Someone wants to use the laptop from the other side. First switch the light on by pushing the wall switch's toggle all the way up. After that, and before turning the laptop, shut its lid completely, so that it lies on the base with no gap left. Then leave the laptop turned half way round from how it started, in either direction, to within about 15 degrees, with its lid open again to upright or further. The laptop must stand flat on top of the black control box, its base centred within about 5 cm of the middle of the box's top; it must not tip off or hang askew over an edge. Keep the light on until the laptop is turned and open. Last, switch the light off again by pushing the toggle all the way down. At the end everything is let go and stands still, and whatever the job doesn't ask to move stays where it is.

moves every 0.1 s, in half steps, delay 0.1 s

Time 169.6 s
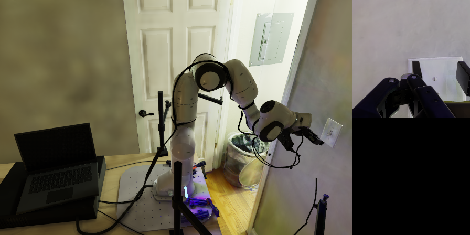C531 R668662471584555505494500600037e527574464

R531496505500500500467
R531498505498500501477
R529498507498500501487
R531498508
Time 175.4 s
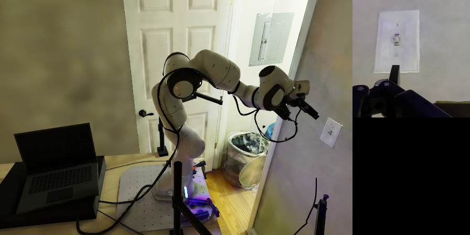C531 R655632486575565511484502599084e499572449

R364474668488460542500
R362476672484452540500
R361482673483448538500
R362488672480448538500
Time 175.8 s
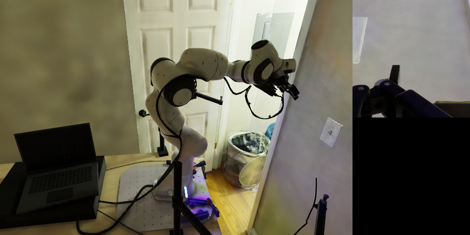C531 R636620510561576519468502595083e492575441

R358494670480446538500
R356496667478444539500
R348500661477442535500e541484542
R345504655475440529500e538482551
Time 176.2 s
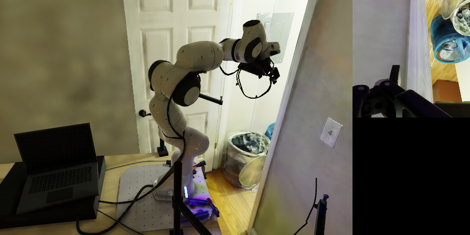C531 R614611533544586526446502584083e495575440

R339508647474440525500
R334512641473440523500
R325514630473438523500
R321514623473438523500
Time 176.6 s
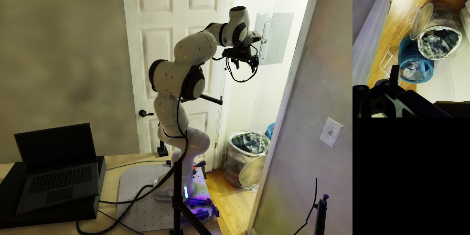C531 R588605553530592526426505567083e497573444

R314516608473436523500
R309518599473436520500
R303520589473434518500
R298522580476434515500
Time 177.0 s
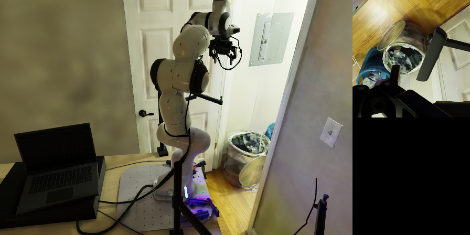C531 R563601566518596524411505546083e500572448

R294524570476434512500
R293524563476434512500
R290526550475434511500
R290528540475434511500
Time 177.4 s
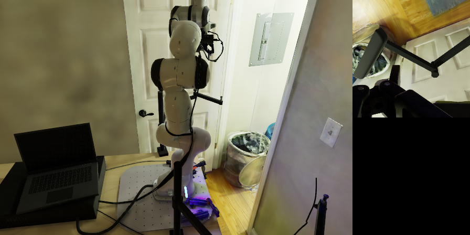C531 R528599576509598519401506514083e500571452

R288532522477434509500e494496558
R288534507478434508500e490496550
R291536489478434505500
R294536473480434504500
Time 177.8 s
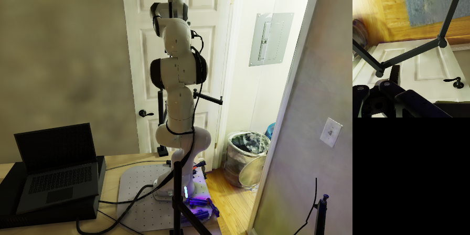C531 R495598577504599513402506483083e499571456

R295536459481434506500
R295536453481434506500
R299538445480432504500
R300538441480432504500
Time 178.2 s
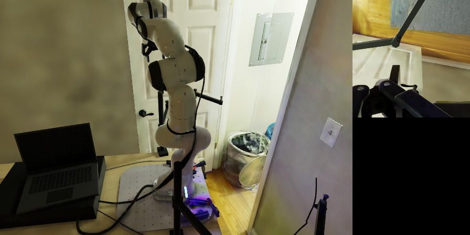C531 R464599569502600510411506454083e497571457

R303540431481432503500
R305540424481434503500
R315540405482436500500
R322540392482436500500
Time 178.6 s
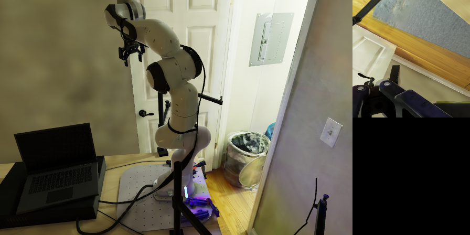C531 R434600556502600507430506429083e495571459

R334540376482438500500
R344540365482438500500
R356540355483436499500
R364540346483436499500
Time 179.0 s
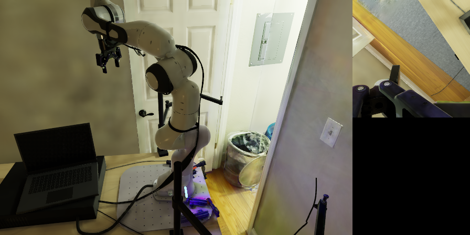C531 R409602536502600506453506412083e493571459

R376540335483436499500
R388538328483436499500
R403538327485438497500e483502501
R416536330486442499500e484502500
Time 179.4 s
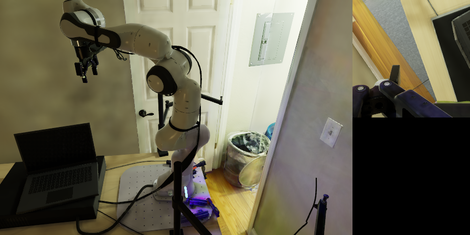C531 R391604510502600506480506402083e491572458

R437532352486450499500
R451528371486456499500
R464526405486464499500
R472526427484470500500
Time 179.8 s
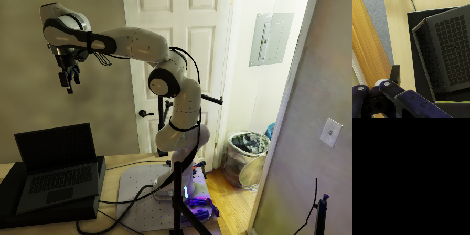C531 R382606486502600506503506400083e490572455

R478524458484480500500
R483524480484486500500
R486524493486488499500
R488524495486490499500
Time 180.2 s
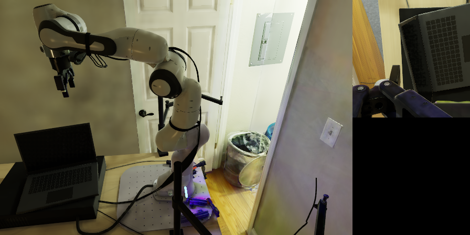C531 R380606479502600506509506401083e490572454

R488522495486490499500
R489522493487490500500
R490518495489492499500
R492514496493496501500
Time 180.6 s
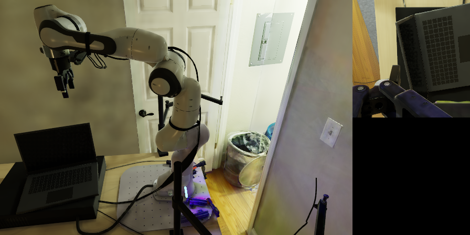C531 R379608479502600502512502401083e489572456

R494510500
R496504498
hold
hold
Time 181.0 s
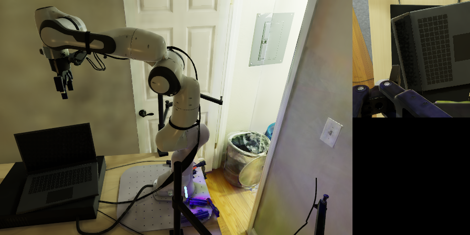C531 R378609479502600499514498401083e489572458

R503502503
R504502505
R505502506
R505500503
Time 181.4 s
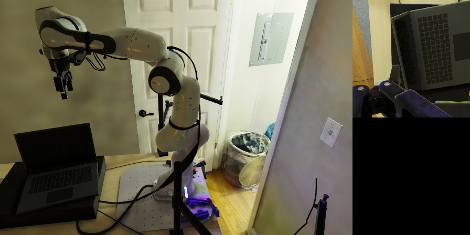C531 R378609478502600499514499401083e489572458

R504500502
hold
hold
hold
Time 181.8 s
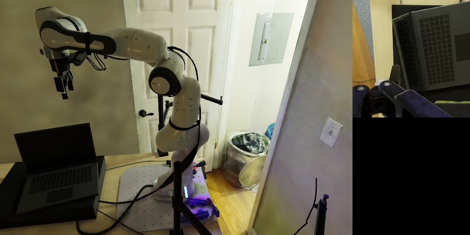C531 R379609479502600500513500401083e489572457

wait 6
R497500500e497500503
R494500500500506500500e496500501
R487502500503512500500e493502498
R480504501505522503500e489502493
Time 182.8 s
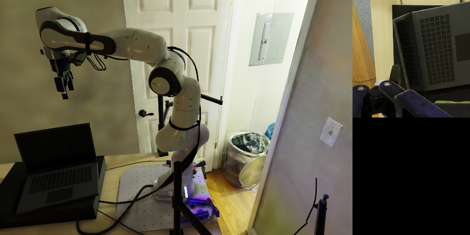C531 R378609479501600500513500401083e489572457

R472506501507532505500e487504490
R466508500511540507500e483506486
R460512502512546505500e477508483
R454518505514552507500e472510479
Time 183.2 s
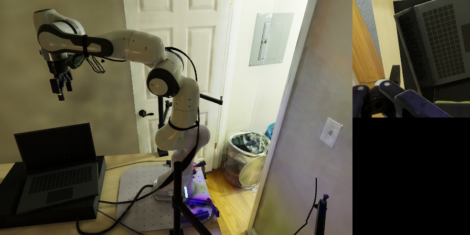C531 R374611479499600502499502400083e487573456

R449524511514556507500e466512479
R446530517514560507500e462512480
R442538521514564507500e457514484
R438544523514566507500e453516488
